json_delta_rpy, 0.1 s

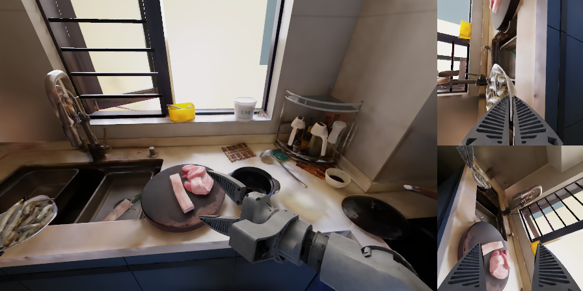R 355 46 227, 65 72 -24, 49 -16 86, 109. L 277 592 96, 88 -3 -48, -48 -8 -87, 5. Base. Camera 46 23 580, 84 -1 -54, 0 -100 1

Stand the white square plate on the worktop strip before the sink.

{"right": {"grip": 0.92}, "left": {"position": {"x": -1.1, "y": 6.2, "z": -1.6}, "rotation": {"roll": 0.0, "pitch": 0.1, "yaw": 0.7}, "grip": 0.00}}
